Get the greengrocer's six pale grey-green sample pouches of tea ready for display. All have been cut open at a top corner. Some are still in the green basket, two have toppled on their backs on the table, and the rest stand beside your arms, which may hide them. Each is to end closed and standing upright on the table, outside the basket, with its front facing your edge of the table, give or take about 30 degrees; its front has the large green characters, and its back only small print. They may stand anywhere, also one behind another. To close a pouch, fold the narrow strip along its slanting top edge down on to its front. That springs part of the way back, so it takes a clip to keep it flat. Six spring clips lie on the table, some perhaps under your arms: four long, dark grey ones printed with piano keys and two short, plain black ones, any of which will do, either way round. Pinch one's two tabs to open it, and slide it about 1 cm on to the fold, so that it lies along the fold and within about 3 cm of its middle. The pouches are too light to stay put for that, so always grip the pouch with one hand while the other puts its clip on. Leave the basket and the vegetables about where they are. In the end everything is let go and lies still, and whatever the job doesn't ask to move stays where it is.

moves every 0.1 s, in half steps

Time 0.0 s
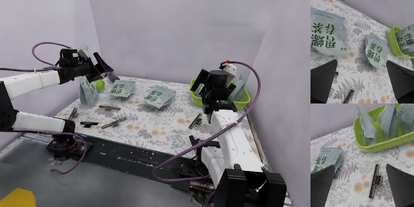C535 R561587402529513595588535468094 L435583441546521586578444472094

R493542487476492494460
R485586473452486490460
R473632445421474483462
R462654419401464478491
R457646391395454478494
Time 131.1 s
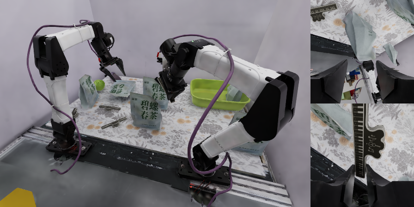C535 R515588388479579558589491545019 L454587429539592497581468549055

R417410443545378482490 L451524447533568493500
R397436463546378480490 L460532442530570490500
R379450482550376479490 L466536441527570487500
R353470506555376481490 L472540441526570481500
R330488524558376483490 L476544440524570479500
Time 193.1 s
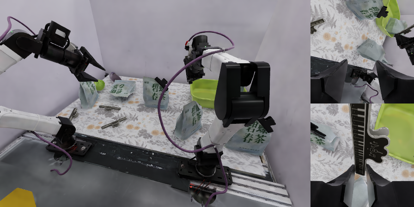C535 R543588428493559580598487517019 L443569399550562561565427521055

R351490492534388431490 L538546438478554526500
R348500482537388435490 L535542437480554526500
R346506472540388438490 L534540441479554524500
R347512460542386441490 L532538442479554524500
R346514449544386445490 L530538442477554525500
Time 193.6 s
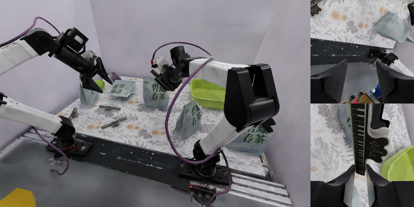C535 R515596419462561569553453571019 L451579389553578535580441509055

R349514438547384452490 L529534439477556523500
R349514428550384456490 L527532437476556521500
R355516412554382463490 L522530434474556517500
R359514403555382467490 L520526433473554515500
R368514390555382475490 L522526434473552513500
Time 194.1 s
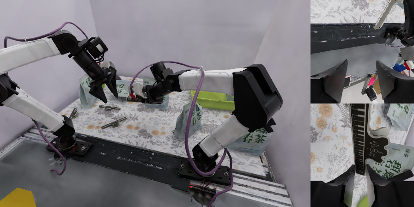C535 R492606404441566546487435575019 L457587381547588508588453493055

R373514380555384481490 L526526435472550511500
R393512385549398489490 L526528448479540508500
R412508393542412495490 L524530458485528504500
R436496420532434502490 L516528473490516503500
R451492438525450508490 L511530480494508502500
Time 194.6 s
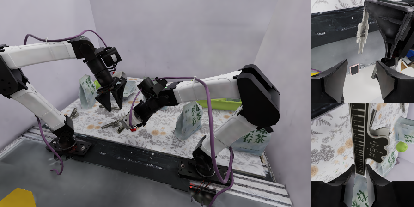C535 R475614381431570519439430536019 L462594372540591487588458479055

R465486460517466510490 L505526486495506503500
R472486470511478512490 L501518489497504503500
R476482481507484513490 L500510492
R480480487505490513490 L500508494
R483482490504492514490 L498508494
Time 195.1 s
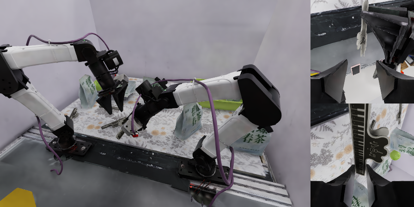C535 R473615378430570515435429527019 L462596371539591486588459477055

R483482490504492514490 L498506494
R483482490504492514490 L498506494
R483480490504492514490 L499504496
R483482492503492512490
R486484495503494510490
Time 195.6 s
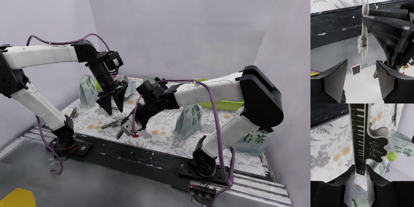C535 R471613377427567514437426525019 L462597371538591486588459477055

R491492498502496506490
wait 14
R499496502501502502490 L499500498
R495490505501502504490 L499502498
R490480509502504508490 L501504498499502502500
R487472512505504511490 L501506498
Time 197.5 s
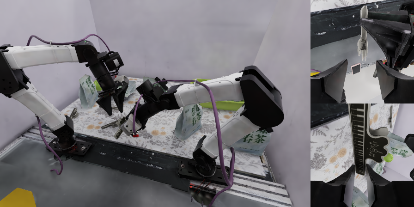C535 R470612377425565513439424523019 L462597371538591485589460477055

R483466513505504513490 L503506497497502503500
R479458516507506517490 L503506495
R479460516504506515490 L503504495499504502493
R479458516504506515490 L503504495499504502493
R483464515504504514490 L503502495498504501494
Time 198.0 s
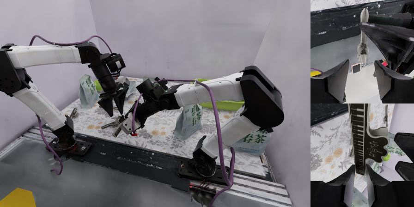C535 R469610377423562515442422522019 L463599371535592483589461478049

R485464512503504512490 L503500495
R485466512503504512490 L501498496
R484468510503504510490 L501498498
R487468512503504510490
R487468512503504510490
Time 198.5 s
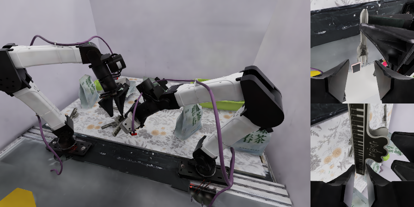C535 R468609378422561515443421523019 L463599370535592482589461478049

R487470512504504509490
R490478509504502507490
R495490505
hold
hold
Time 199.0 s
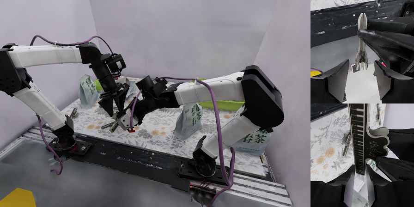C535 R467606379420557517446418522019 L463599370536592482589461477049

hold
hold
hold
L499498498500500500460
L499498498500500500460
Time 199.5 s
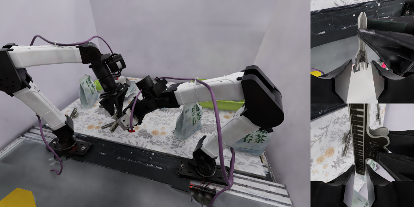C535 R467606379420557517446419522020 L463599370536592482589461476026

L500500500501500502463
R500502500500500500481 L500498500500498500485
R500502500500500500483 L498500501501498502488
R500502500500500500483 L498500501501498502489
R500500500500500500483 L498500501501498502489
R501502498500500500519
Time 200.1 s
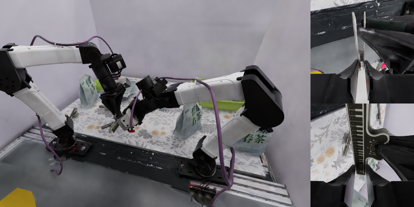C535 R467606379420558517446419522018 L463599370536592482589461476012

R501502498499500498519
R507504494497498497518
R513508493497498495500
R529500486494498493500
R546492478494496491500
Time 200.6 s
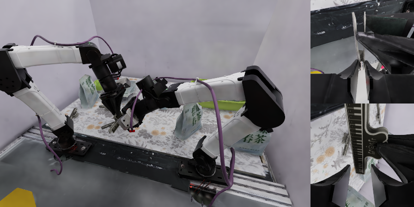C535 R468605379420557517446418522036 L463599370536592482589461476012

R555482475494496493500
R559476480495496495500
R551488482494496491500
R545502482491496488500
R560520484482504478512
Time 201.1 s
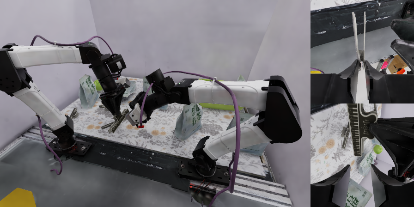C535 R476598377419556518447418522038 L463599370535592482589462476012

R581528487473512470512
R626512490463528462509
R661496483454538458500
R684486468451544457500
R693488447447546456500
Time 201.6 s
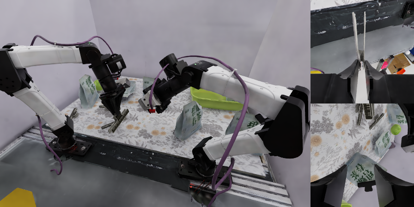C535 R498590382433569528445429544048 L463599370535592482589462476012

R690504436441542449500
R684512435438540444500
R657526459436530444500
R629540481434520447500
R596550489439512458500
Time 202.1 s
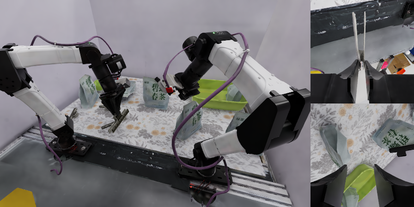C535 R527586383461588526449456574048 L463599370535592482589462476012

R574542489449506470500
R548526479464502482500
R533508475477502490500
R517508471480498495500
R513514470480498495500
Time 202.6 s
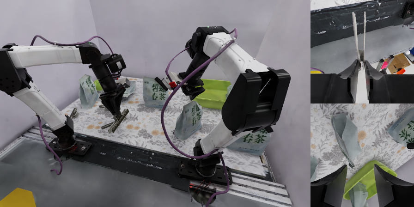C535 R533588386470594516449469581048 L463599370535592482589462476012

R510516468481498497500
R508514469482498496500
R508514469482498496500
R508514469482498496500
R509514471482500496500
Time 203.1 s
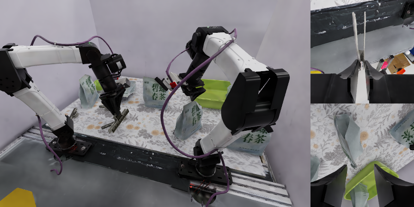C535 R534589385470595514449472581048 L463599370535592482589462476012

R506512476485500498500
R504508482489500499500
R501504489
R501500496
hold
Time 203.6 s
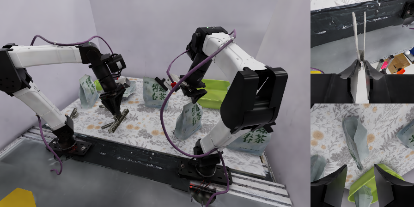C535 R535590382471596508448478583048 L463599370535592482589461476012

hold
hold
R497498503
R499498502
R499498502
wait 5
R497512503493504498500
R493526504484506496500
R488548501472506495500
R485566498464506491500
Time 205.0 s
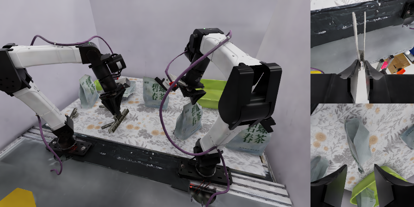C535 R534593383473596501450485585048 L463599370535592482589461476012

R485568490464502491500
R487564483468500490500
R493546483477500492500
R496534485484500494500
R498526486488500495500
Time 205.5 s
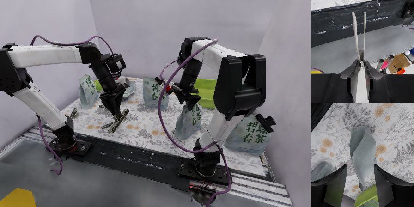C535 R532601383475596488449498586048 L463599370535592482589461476012

R498522486490500494500
R498518486490500494500
R499516488491500496500
R501516487493500496500
R503514487493500496500
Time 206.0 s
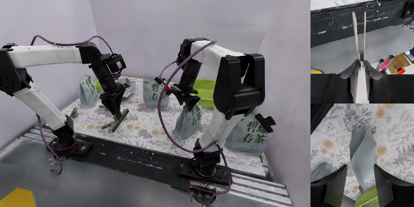C535 R532602382476596487449499586048 L463599370535592482589461476012

R503514487493500496500
R501512489495500495500
R502508493
R501504496
hold
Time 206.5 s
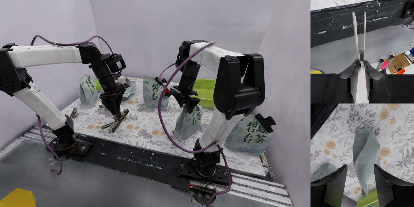C535 R532603381478596484449502586048 L463599370535592482589461476012

hold
hold
hold
R500500500500500500460
R500500500501500502460
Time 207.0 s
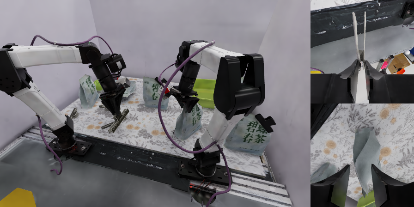C535 R532603381478596484449503586023 L463599370535592482589461476012

R500500500501500502463
R500500500501500502492
hold
hold
hold
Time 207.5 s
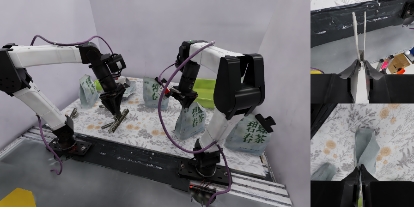C535 R532604381478596484450503586000 L463599370535592482589461476012

hold
R498476507512508505500 L501492512510490497490
R495456514523518508500 L503486526521480492490
R469432547538558517500 L500464541533466483490
R443410581548596527500 L501442551542458472490
R411400602544616542500 L497426552544454464490
R386402609538622556500 L496418555543452460490
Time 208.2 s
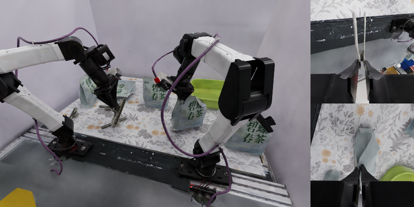C535 R527596386471596506477487597000 L461592374545589503588456483012

R371400600525620570500 L496414555538450457490
R359392593517614582500 L494412557536448455490
R352380589511608590500 L493408560533448452490
R348372590507602597500 L490402563532448448490
R348366592502598603500 L487396570531448446490
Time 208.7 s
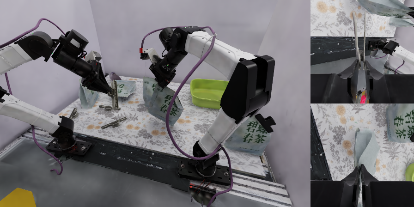C535 R502583398451579537548489587001 L455575381563568536574433495012

R351360595499594608500 L486392572531446444490
R357356602497590615500 L485394576529446445490
R361350607496588619500 L482390579529446445490
R371350615495584621500 L477388585531444444490
R379350621493582624500 L473390588531442446490
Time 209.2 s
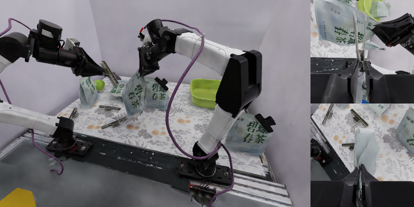C535 R480572410441557557580533551001 L449558391567541562552415500012

R395356629494580628500 L469394595532438450490
R409358635497580629500 L464400600531434455490
R429366641498578633500 L461410603531430459490
R446378642498576633500 L457418604530430463490
R465394635500570632500 L452428600527428468490
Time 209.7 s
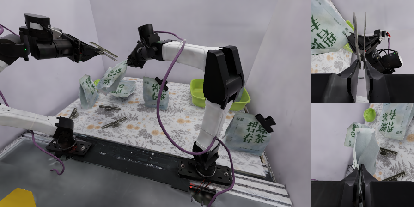C535 R466566431447534578561579508000 L443543405547515587531405499012

R480400627502566632500 L449436596525428471490
R493406605508556618500 L455452580521438478490
R500406587511546605500 L462470568516446483490
R506408563516536585500 L471484553512458491490
R508410547520526567500 L477492539509468496490
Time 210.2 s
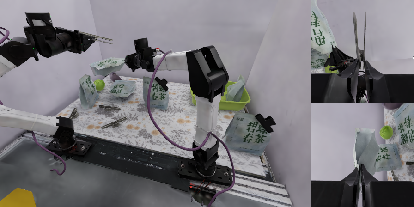C535 R463569447460521589521597486000 L435534416520502598519402498012

R508416531521520550500 L487500528504478501490
R508422523520514538500 L495508522503484503490
R507424517520510530500 L501512518501488504490
R508424514521508525500 L503512518501490504490
R505424513521508525500 L504514515502492506490
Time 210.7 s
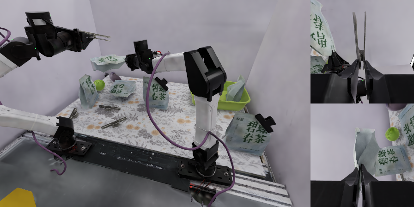C535 R463569448463519591512598485000 L433533417514500599517401497012

R503426512523508523500 L506514515500494506490
R503426510523508523500 L507514513500494506490
R505426511523508523500 L504506507
R505428511520506522500
R504436507520504520500
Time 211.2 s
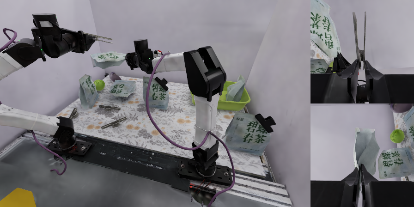C535 R463566450464514592507599488000 L434535419510500599520402498012

R501446504516502514500 L498498499
R498454501513500511500
R498466501510500508500
R498478501505500505500
R498484499
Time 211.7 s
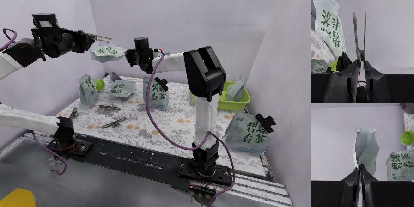C535 R463561450465506593502600494000 L434535419510500599520402498012

R500490500
R500494500
hold
hold
hold
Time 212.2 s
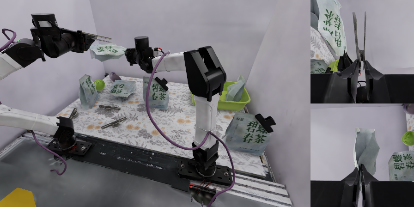C535 R463559450465505594501600495000 L434535419510500599520402498012

hold
hold
hold
hold
R499504498
R499504498
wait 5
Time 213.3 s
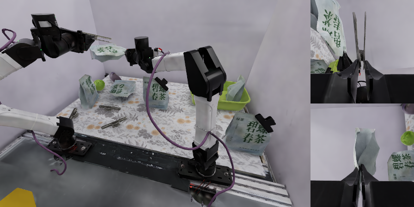C535 R463560450465506593501600494000 L434535419510500599520402498012

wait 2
L506514498498502486490
L512526499497502474490
L522562496494504460490
L529578492493506450490
L532598487492508453490
